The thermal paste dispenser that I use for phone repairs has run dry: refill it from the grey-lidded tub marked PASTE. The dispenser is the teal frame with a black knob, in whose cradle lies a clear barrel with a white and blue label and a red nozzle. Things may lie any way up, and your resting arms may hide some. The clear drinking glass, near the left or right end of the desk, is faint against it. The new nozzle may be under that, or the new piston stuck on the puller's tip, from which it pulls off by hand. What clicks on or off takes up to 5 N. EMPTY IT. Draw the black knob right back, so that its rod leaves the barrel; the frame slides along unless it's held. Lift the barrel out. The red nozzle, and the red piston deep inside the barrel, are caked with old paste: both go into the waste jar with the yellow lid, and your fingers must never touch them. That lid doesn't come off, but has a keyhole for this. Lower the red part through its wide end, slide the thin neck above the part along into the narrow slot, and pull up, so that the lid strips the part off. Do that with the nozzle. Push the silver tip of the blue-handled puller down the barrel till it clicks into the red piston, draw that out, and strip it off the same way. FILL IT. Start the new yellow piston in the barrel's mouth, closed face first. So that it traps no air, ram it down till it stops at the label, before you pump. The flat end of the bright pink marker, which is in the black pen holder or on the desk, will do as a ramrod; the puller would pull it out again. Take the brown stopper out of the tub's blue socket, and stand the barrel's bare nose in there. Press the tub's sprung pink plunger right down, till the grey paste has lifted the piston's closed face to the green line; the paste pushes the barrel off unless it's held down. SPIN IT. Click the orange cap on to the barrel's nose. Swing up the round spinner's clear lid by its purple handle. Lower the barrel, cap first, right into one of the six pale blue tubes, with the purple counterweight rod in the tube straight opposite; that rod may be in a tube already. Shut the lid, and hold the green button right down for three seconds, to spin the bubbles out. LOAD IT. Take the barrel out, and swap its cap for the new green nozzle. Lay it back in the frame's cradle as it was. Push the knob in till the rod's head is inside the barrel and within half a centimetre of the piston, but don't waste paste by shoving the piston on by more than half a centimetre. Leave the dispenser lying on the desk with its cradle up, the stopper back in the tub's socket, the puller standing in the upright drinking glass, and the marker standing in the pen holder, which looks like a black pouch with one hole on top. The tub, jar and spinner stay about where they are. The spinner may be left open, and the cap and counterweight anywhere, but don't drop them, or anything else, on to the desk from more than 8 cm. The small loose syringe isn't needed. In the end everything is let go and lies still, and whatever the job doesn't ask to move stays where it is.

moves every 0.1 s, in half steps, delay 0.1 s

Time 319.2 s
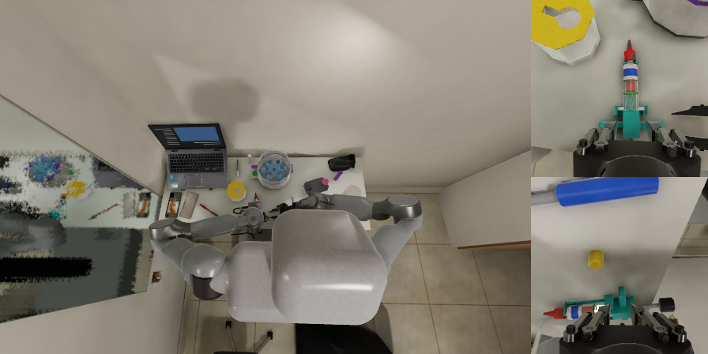C569 R496816309430571498503499400029e626709291 L485813309501597525599496514043e395728273

R526498498493526489500 L497502534512498505500
R532498497489530487500 L500502506
R535496495489532487500
R534496497489534487500 Le499488518
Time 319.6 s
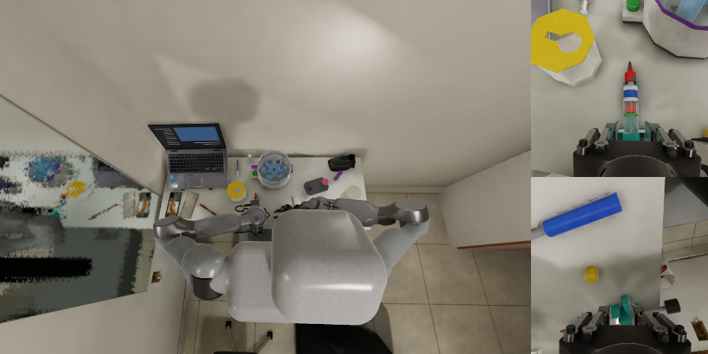C569 R502816310438578507480493402029e631707286 L484813317496594533599499514040e398730276

R533496495489534487500 Le498484522
R532498497489534487500
R533496495489532487500
R533498495489532487500
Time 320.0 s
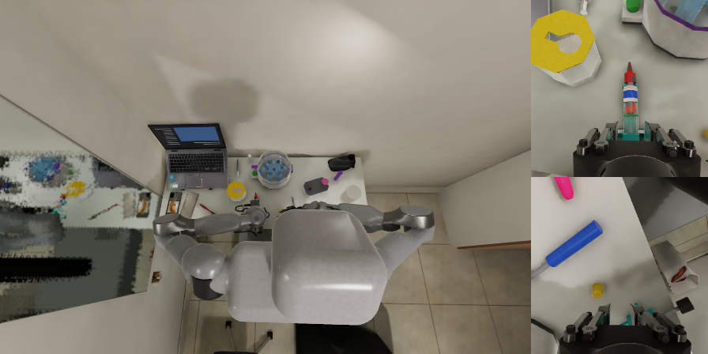C569 R509815311450585515455489411029e634708281 L484813317496594534599499514040e397728278

R532496497489532487500
R533498495489532487500 Le500484524
R530496496489534487505 Le500482526
R531498494489534487505e493502509 L500498504
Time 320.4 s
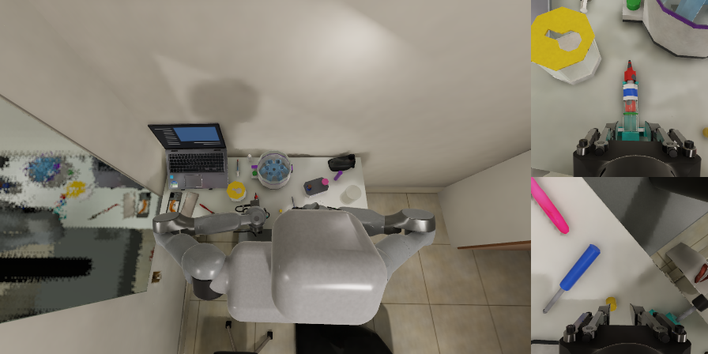C569 R517815312463591519433489426030e634709278 L484813317496594533599499514040e397727280

R526496496489532487500e491500517
R526496500489530487500
R526494504491532489500
R526494502491532487500 Le500482522
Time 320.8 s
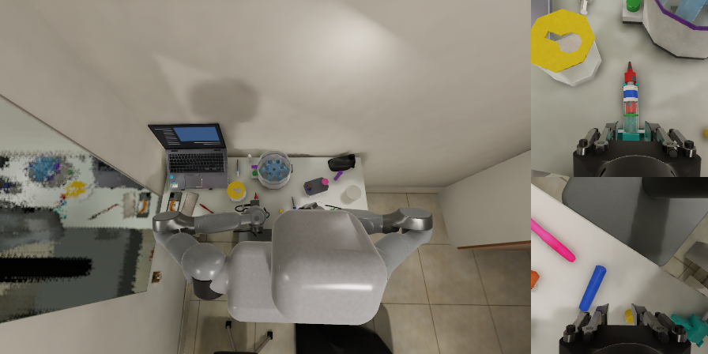C569 R523816311476595519418491443034e633710280 L484813317496594534599499514040e397726280

R522498496491528487500 Le500480524
R514496497493524491500
R512498497493520493500
R506500500496510498500
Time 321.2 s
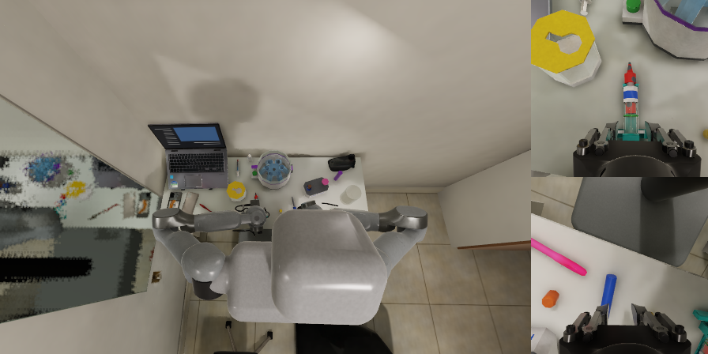C569 R530815312490598516406496465034e630713282 L484813318496594534599499514040e397724283

R506500500498508498500
R512500499496512496500 Le502482522
R510500499496512494500e491496517 Le502480524
R508500501496512496500e490494521
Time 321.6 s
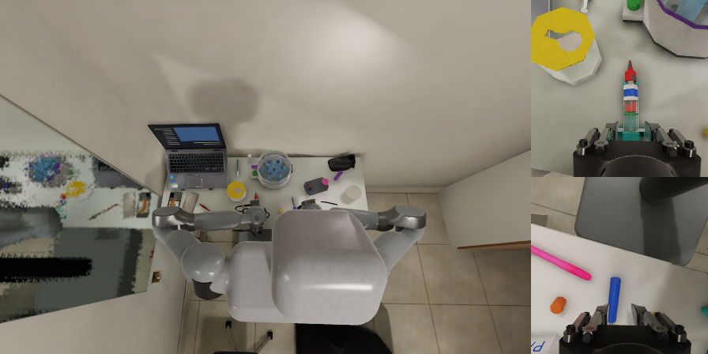C569 R532815312494599514404498473034e629713283 L484813317496594533599499514040e397723285

R508500503496510496500
R512500505498510494500
R504500502 Le503486516
Le503486516
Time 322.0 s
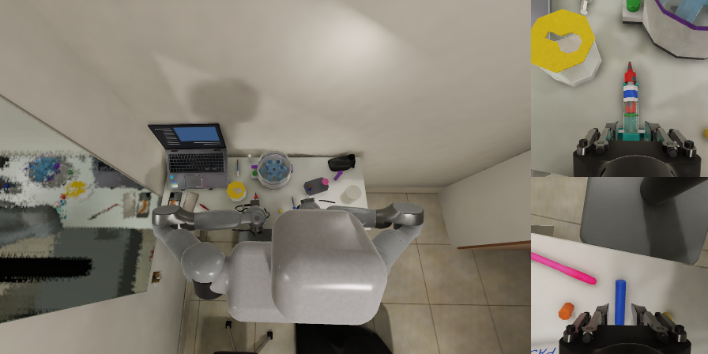C569 R534815312498599512402501479034e628713285 L484813317496594533599499514040e397722286

hold
hold
hold
R500516504 L500518502
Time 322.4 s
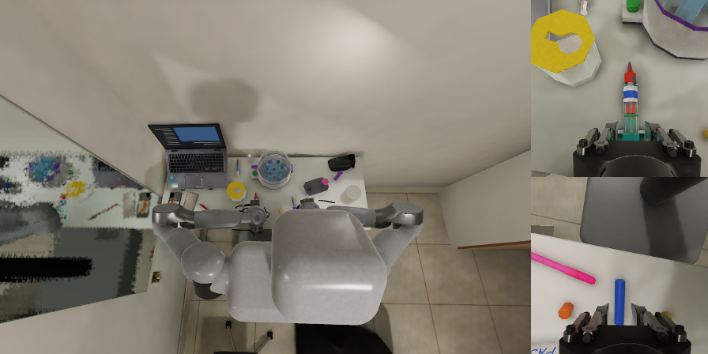C569 R534815312498599512402501480034e628713286 L484813317496594534599499514040e398721287

R497532508 L499532508
R498546506 L495544512
R498550504500498502500 L493548511498498502500
R500538500 L493536509
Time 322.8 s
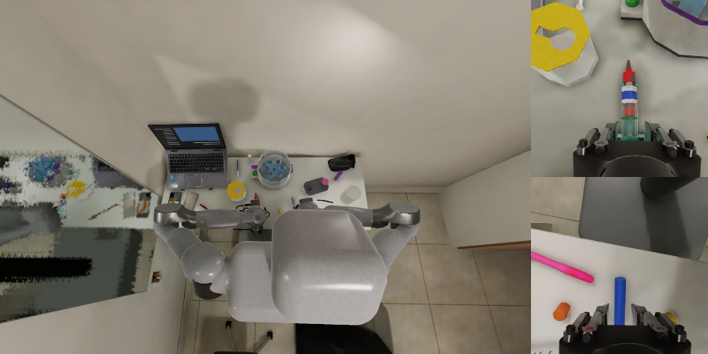C569 R534820315498599513402501480034e626715286 L484818319497594534599498514040e399722288

R502526496e493498509 L496522506
R498512496498500500466e493496511 L498510500498502500460
R500502502500500498466 L498504498498502500460e499492508
R500498502502500500477 L498500498500500500472
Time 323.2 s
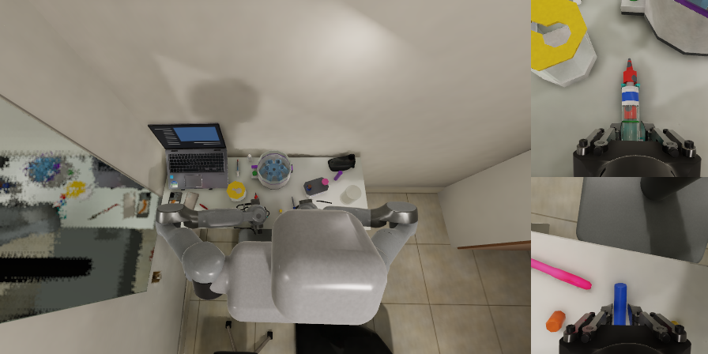C569 R534825315498599512402500480020e625716287 L484823321496594533599499514026e400723288

R500500500500500500484 L498500500500500500477
R500500498500500500484 L498500498500500500477
R502500500500500500484 L498500498500500500477
L498472500
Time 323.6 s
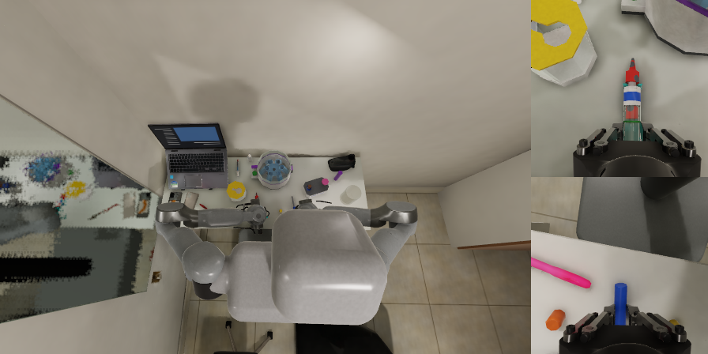C569 R533825315498599513402500480016e625716287 L484823321496594533599499515024e399722289

L498444500
L489428507514506501490
L481426513526510502490
L482452499518508501490
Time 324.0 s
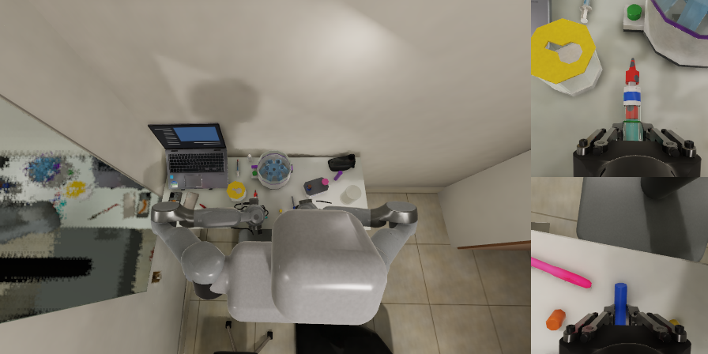C569 R534825315498599513402500480016e625716287 L481813322496592539599499512024e396718288

L480460500522510500490
L467454511532512503490
L464454501532514505490
Re497492510 L470456500532516505490
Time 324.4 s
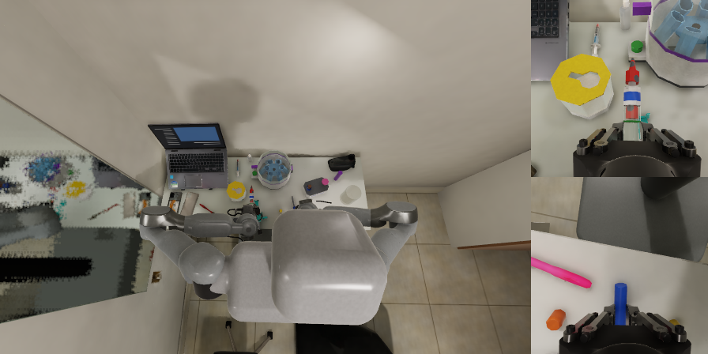C569 R534825315497599513402500480016e625716287 L476805325497584555600500505024e390714283

Re497492510 L470462500532516505490
L472466500532516507490
L472470500529518508490
L474470500529518510490e472484448
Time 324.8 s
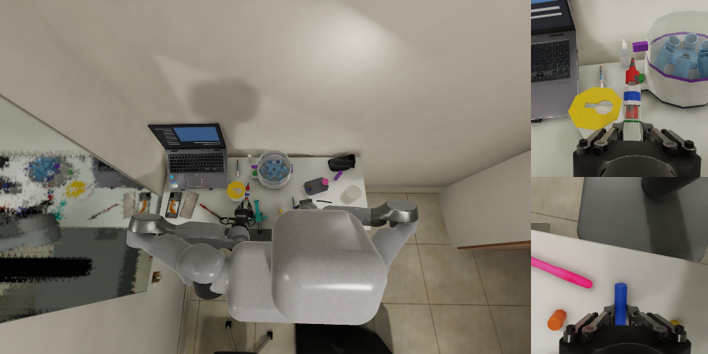C569 R534825315498599513402500480016e625715288 L469795328503565576600505492024e383708275

L472472502529518512490e474486448
L474476504527518512490
L471476508529518514490
L473476506529518516490
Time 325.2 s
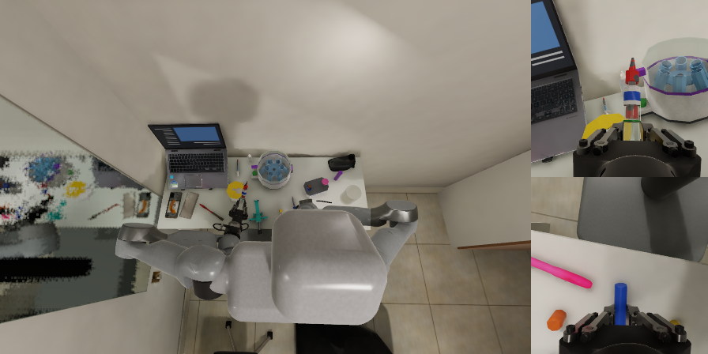C569 R534825315498599513402500480016e625715288 L465788329509549587597515481024e378705267

L474480504527518518490
L475478506527520518490e485480467
L475480506524520520490e487480467
Re497492510 L473480510524518520490
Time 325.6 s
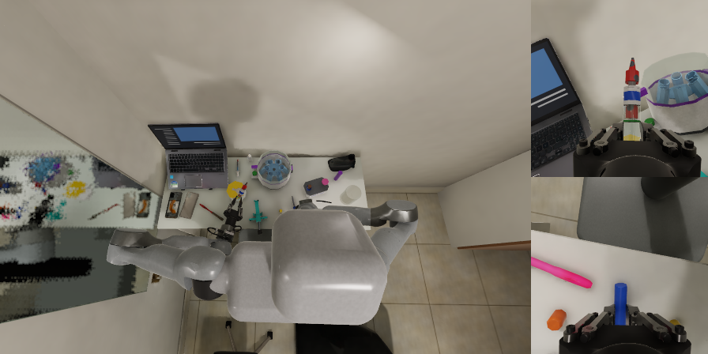C569 R534825315498599513402500480016e625714288 L460782331520529594589534471024e375700261

Re497492510 L479478510526518522490
L479480508526518522490
L479480510524518524490
L477482512524518524490
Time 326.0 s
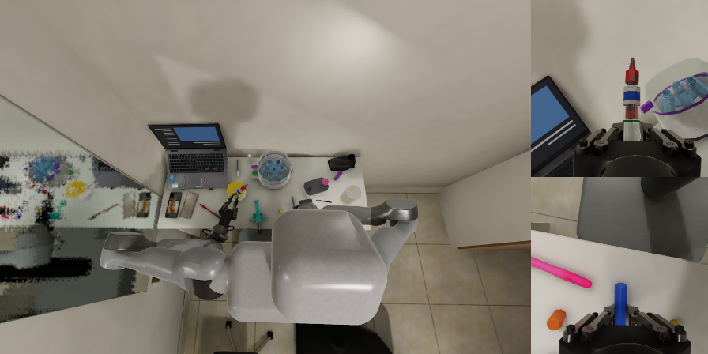C569 R534825315498599513402500480016e625714289 L457776333530515594578553467024e373696258

L481482513524518526490
L481484511524516528490
L483482511522516528490
L483484511522516528490
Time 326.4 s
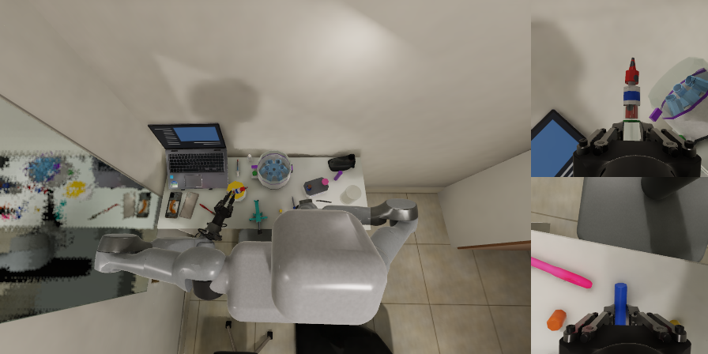C569 R534825315498599513402500480016e625713289 L454772335541506591562572468024e372692256

L483484513522516528490
L485486511522516528490
L487484513522514530490
L489484515522514530490
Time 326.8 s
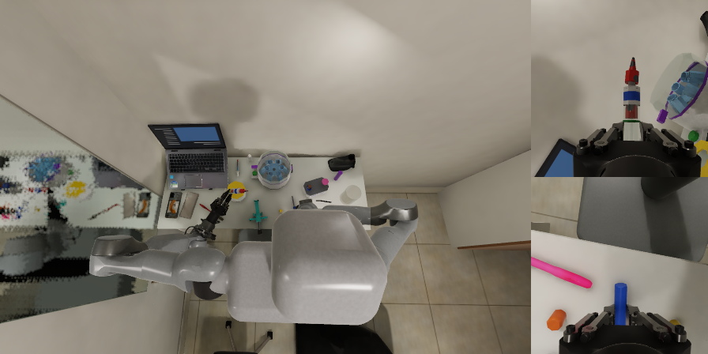C569 R534825315498599513402500480016e625713289 L452769337551502586541587473024e371688253

L489482515522514530490
Re497492510 L487486515522512530490
Re497492510 L489486513522512530490
L491488513522512532490
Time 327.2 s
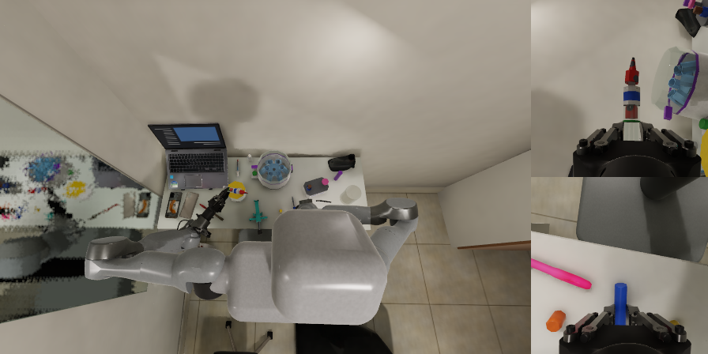C569 R534825315497599513402500480016e625713290 L451766339560502580519597484024e370685251

L491486513522512532490
L493486513522512532490
L493488515522510532490
L495490514520510532490
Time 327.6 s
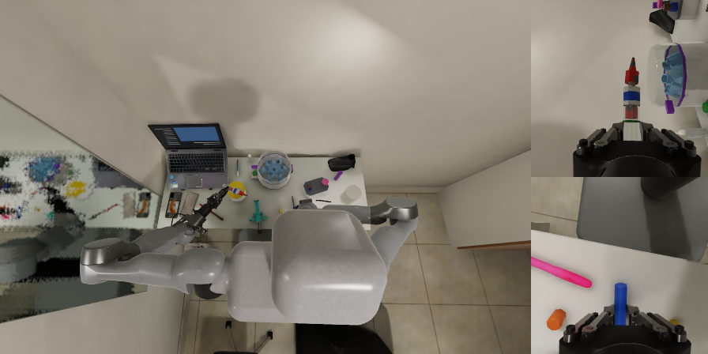C569 R534825315498599513402500480017e625712290 L450764340567505574494600498024e370682249

L497490514520510532490
L497488514522510530490
L501488512522510530490
L499492512522508532490
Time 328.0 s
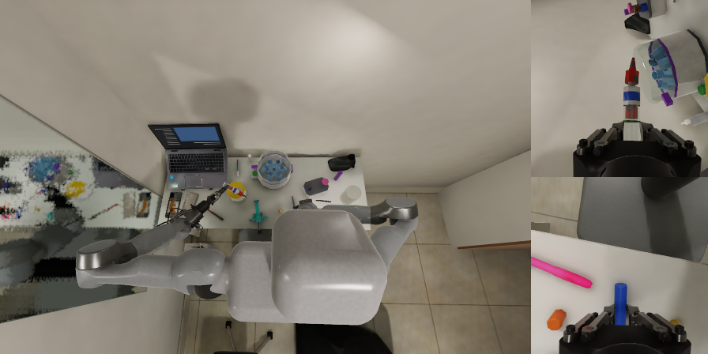C569 R534825315498599513402500480017e625712290 L450764342570511570471595513024e370679246

L501490514522508530490
L503492512522510530490
L503492512524510530490
L503492512524508530490
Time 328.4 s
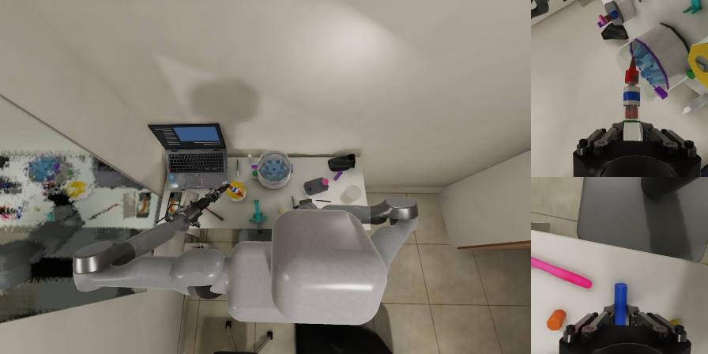C569 R534825315498599513402500480017e625712290 L450763343572518567452582530024e370678245

L505494512522508530490
L507494513522508530490
L509496513524508530490
Re497494508 L511498511524510530490
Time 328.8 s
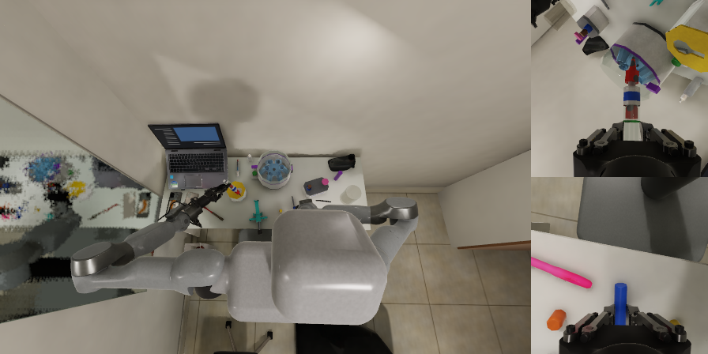C569 R534825315498599513402500480017e625712290 L451763345571524566438566543024e369677244

Re497494510 L511498511524510528490
L513498513524510528490
L519506512524510528490
L523506512524510526490
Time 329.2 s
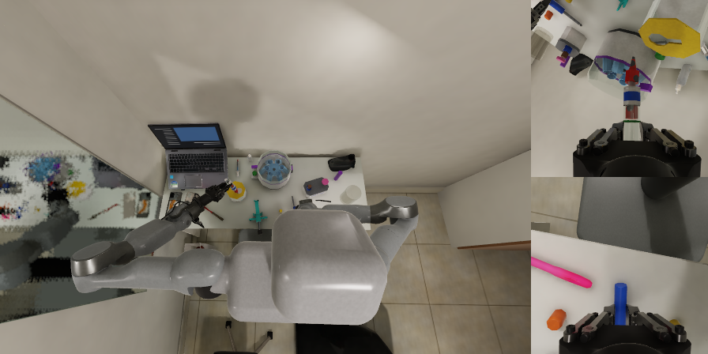C569 R534825315498599513402500480017e624711291 L453765346570530565429538559024e370678245

L525510510524512526490
L525512510524512526490
L517506507513506515490
L510508505507504507490
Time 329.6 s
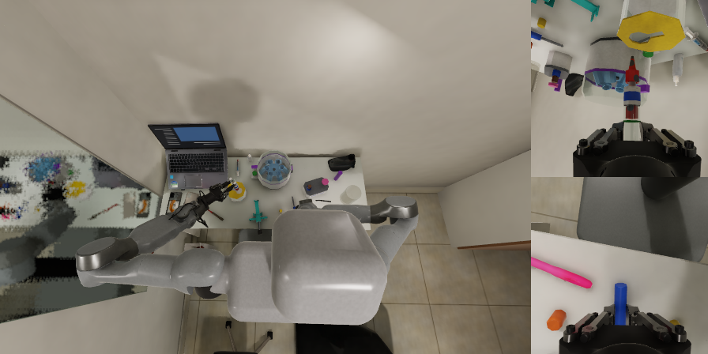C569 R534825315498599513402500480017e624711291 L457768348569532565428515568024e370680248

L508514503507504507490
L508516503506502506490e502518502
L506514500504502506490e500516496
L504512502504502504490
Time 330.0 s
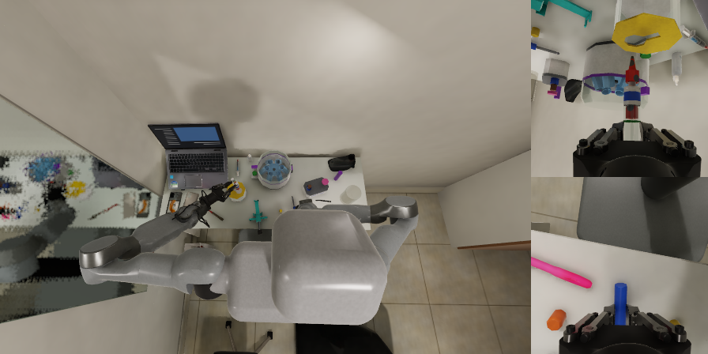C569 R534825315498599513402500480017e624711291 L459770348569533565429508570024e370682249

L504510504506502504490
L504510504506502504490
L506508504504502504490
L504506502
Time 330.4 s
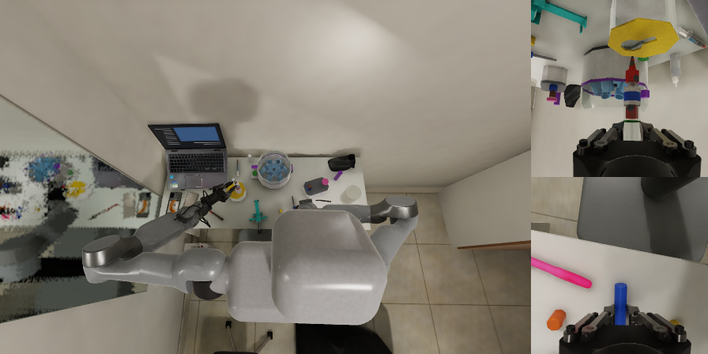C569 R534825315498599513402500480017e624711291 L460772348568533565430504571024e370684250

hold
hold
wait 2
R498472500498500500490 L498512498
R498444500496502502490 L498522496498500500490
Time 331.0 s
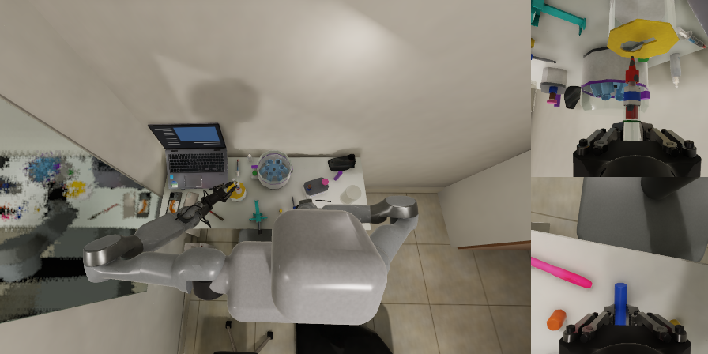C569 R534825314498599512402500480017e625711291 L460773349568533565430502572024e370685251

R493434511487512511490 L498540496
R493442517479520516490 L498552496
R496446528479524516490 L498556496
R496452526477524516490 L496554498
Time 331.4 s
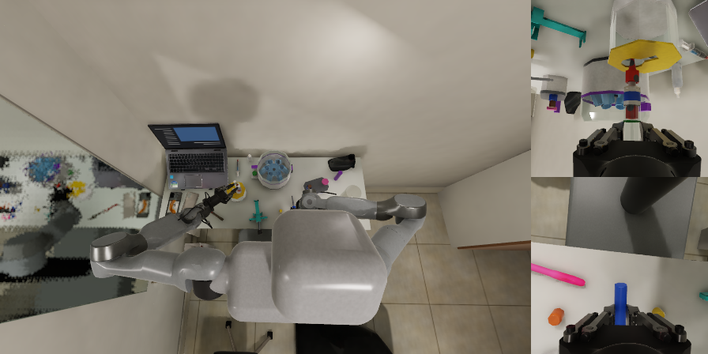C569 R530813313490599499401489489017e628705291 L460781348568534565431503572024e371690254

R496454524477524516490 L498540500
R498454526477524516490 L498528498
R496454524477524516490 L494512500e503514492
R496454524477524516490 L492504499e499508486
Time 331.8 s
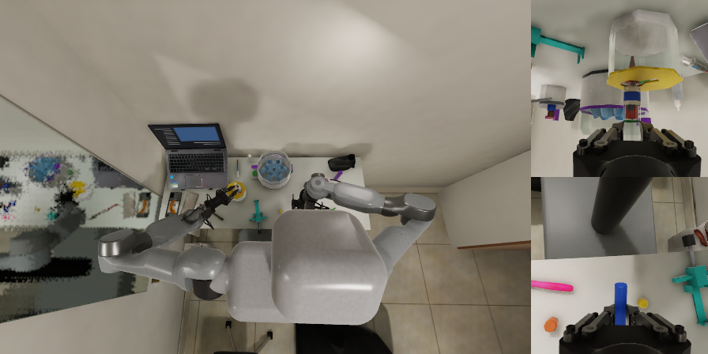C569 R527803316476595483403477509017e631701289 L460788348568534565430503572024e373694256

R494456522475524516490 L486500505
R496456522475524516490 L481498507
R496456522475524516490 L475498508
R498458520475524516490 L473496508
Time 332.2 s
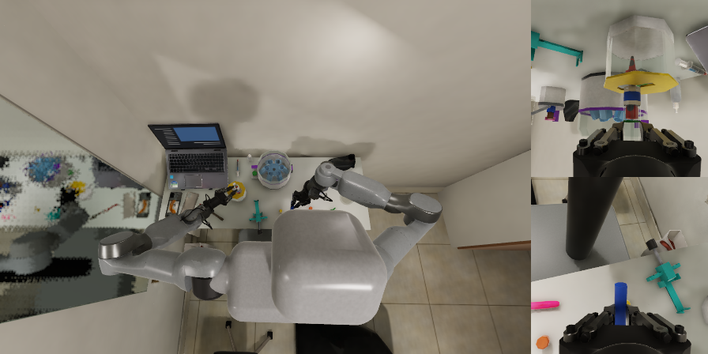C569 R524792318460586470410469530017e632699288 L458789348569534564431503572024e373695255

R496458520477522516490 L471496510
R497458518475522516490 L471496510
R497456518475524516490 L477490508
R497458518475524516490e506488494 L492484505
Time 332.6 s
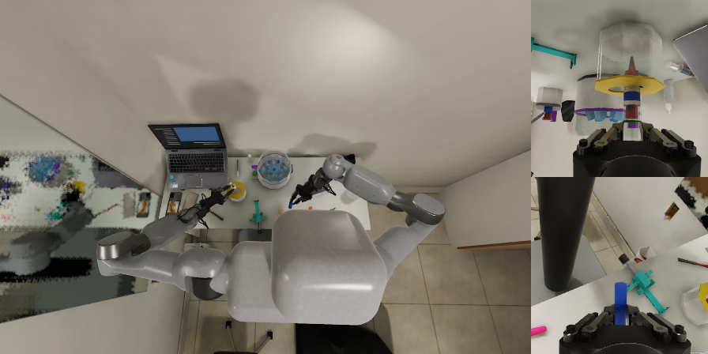C569 R521784320446575462419466548016e633698287 L454789349569534564431504572024e372694254

R497460516475522516490e506488494 L498474504e495492484
R497460516475522516490 L502468502e495488482
R497460514475522516490 L502452502
R497460514473524516490 L504440500
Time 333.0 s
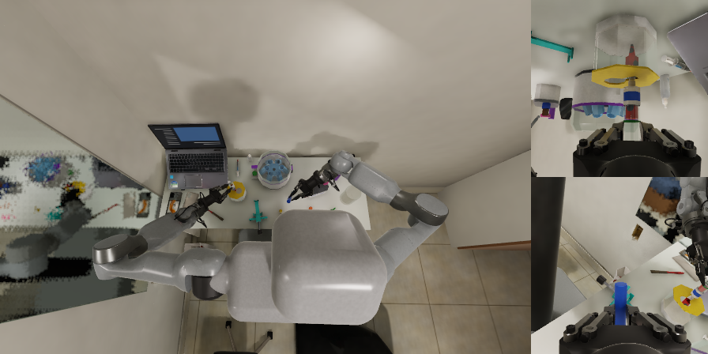C569 R519773324430559459433467567016e634696286 L452785350568534565430503572024e372692252

R497462512473524516490 L502458502
R497462512473522516490 L504482502
R495462510473522516490 L502496500
R495462512473522516490 L502496500
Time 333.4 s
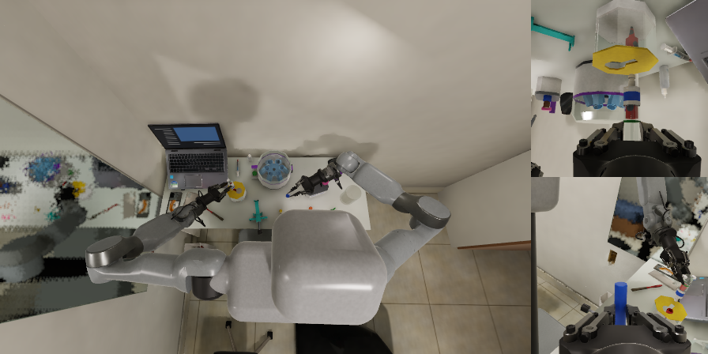C569 R516762327416539462451476584016e636697283 L452779350568534565430503572024e371688249

R495466510475522514490 L502496500
R497472508479518512490 L502496500
R500476504483514511490
R502490502492508505490
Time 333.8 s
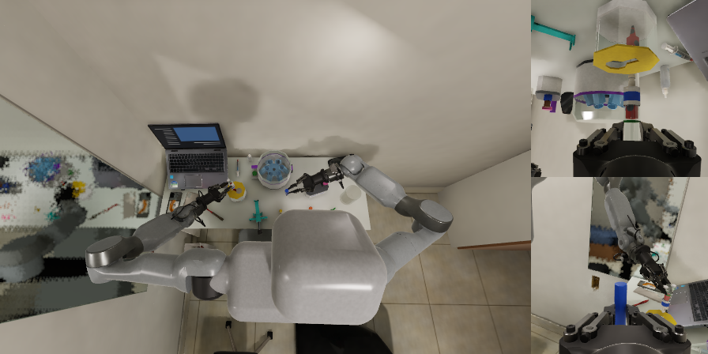C569 R514754330408524469466487593016e638698280 L452778350568534565430503572024e371688249

R502492502494506504490
R498488504492508505490e504492496
R500488502492508505490e504490496
R502490500494504504490
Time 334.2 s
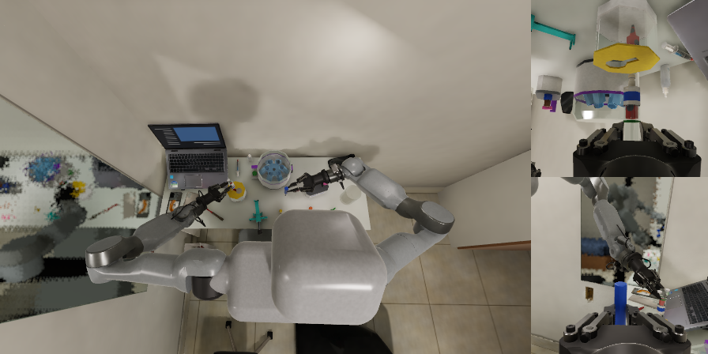C569 R514751330405518473471492595016e638697279 L452778350568534565430503572024e371688249

R502488504494506504490
R500490504494506504490
R502492500494506504490
R502496498496504504490
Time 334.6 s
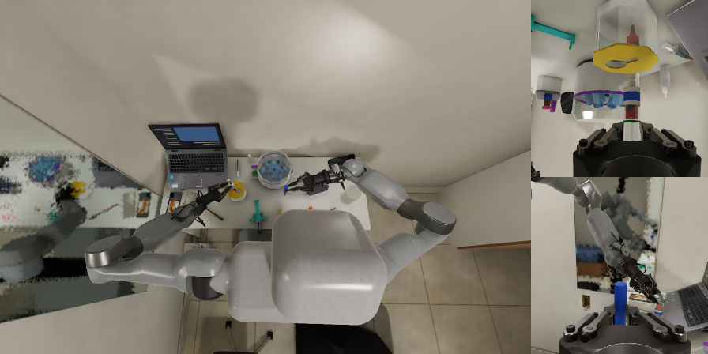C569 R513749331404514476475495597016e639697278 L452778350568534565430503572024e371687249

hold
hold
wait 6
R486498499500508500490 L525490492
R472498498500516500490 L549480484
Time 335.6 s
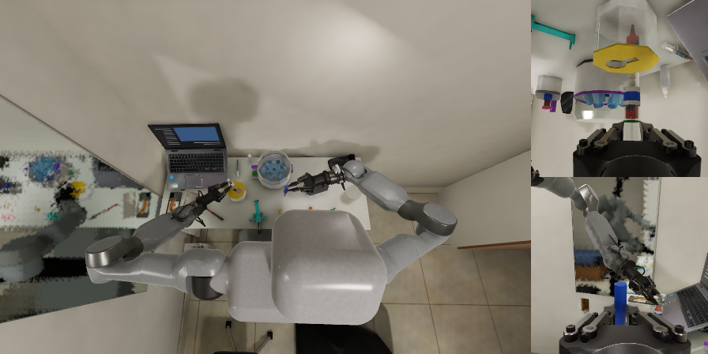C569 R513748332403513479478496597016e640697277 L453778350568534565430503572024e371687249

R467498487498518498490 L570480476
R465500485498520498490 L572488472
R465498483500520500490 L575492470
R479500484498510500490 L550496480
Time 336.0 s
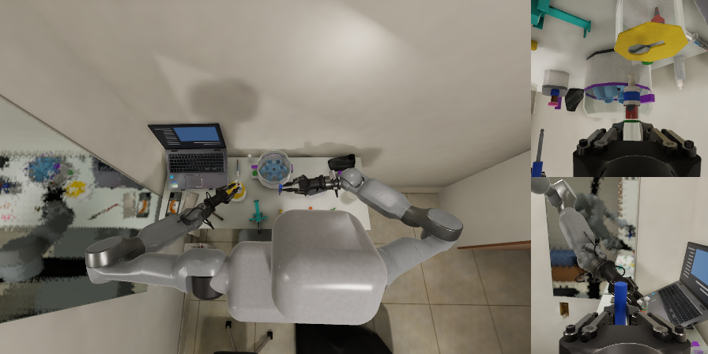C569 R506748333401513494493495600017e642696272 L465774346568534565430502571024e371688249

R485512487498506500490 L550500480
R482524497500512500490 L558508477
R479530488498512500490 L579504468
R487520487 L548502480
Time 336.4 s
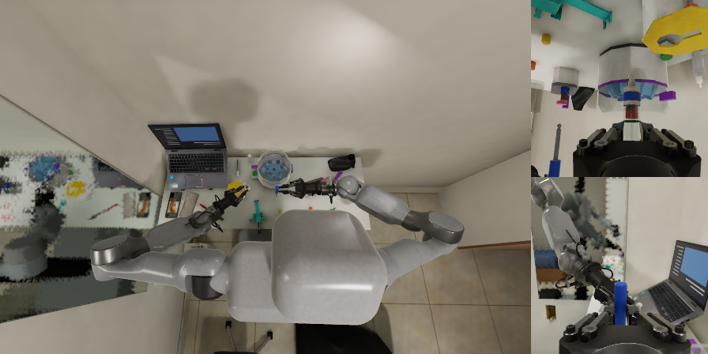C569 R503750332401513502501495600017e643696270 L476774343568534565430502571024e372692251

R495506492 L546506480e508534499
L556516478e512548501
L576514472
L545506486
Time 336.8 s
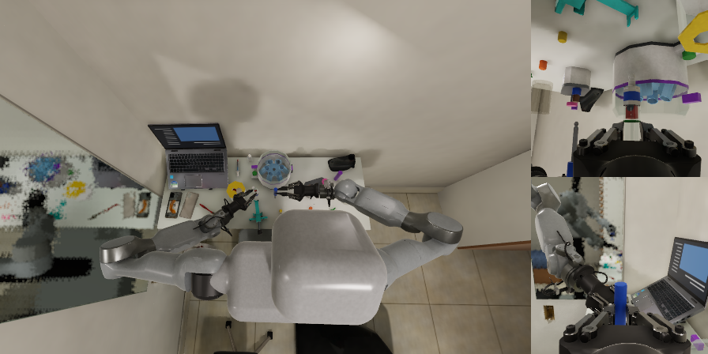C569 R502752331401513503503496600017e643697270 L487776339568534565430503572024e373699252

L543512483
L554524480
L567526471
L540518481
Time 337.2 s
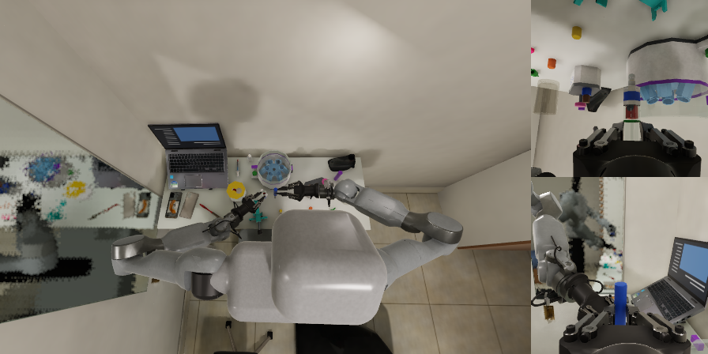C569 R502752331401513503503496600017e643697270 L496778336568534565430503572024e376707254

L529520486
L527524488
L531524486
L523520490
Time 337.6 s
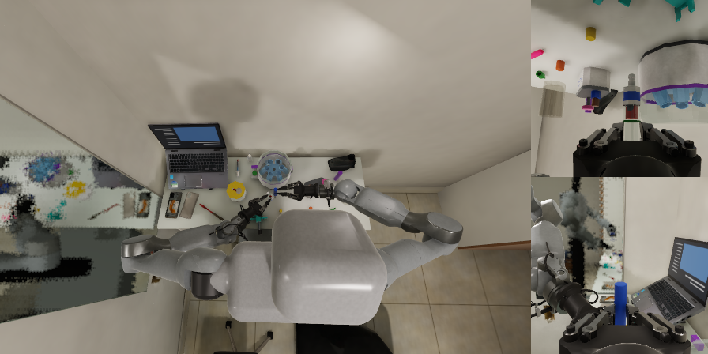C569 R502752331401513503503496600017e643697270 L504782333568533565430503572024e380714255

L519516489
L517512489
L515510493
L510512495
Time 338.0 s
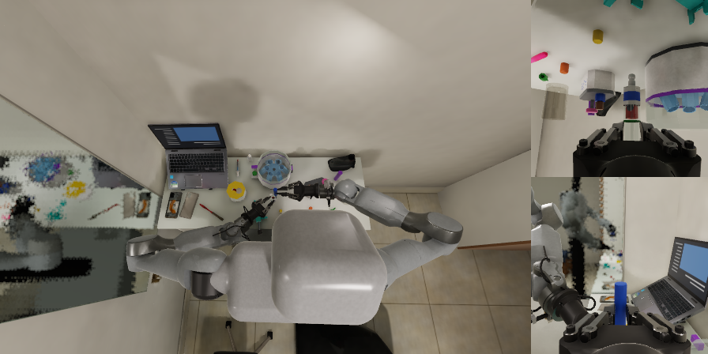C569 R502752331401513503503496600017e643697270 L507784332568533565431503572024e382718256

L511512493
L511510493
L511510493
L506508494
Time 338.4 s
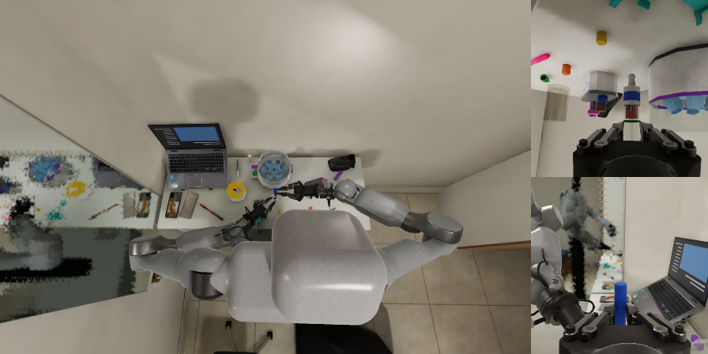C569 R502752331401513503503496600017e643697270 L509785331568534565431503572024e383720256

L502506496
L500504498
L500504498
L502504498
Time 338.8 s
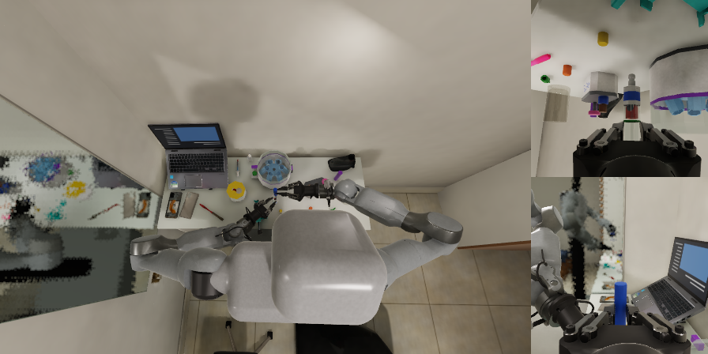C569 R502752331401513503503496600017e643697270 L510786331568534565430503572024e383720256

hold
hold
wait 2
R502504502
R502508504502500500490
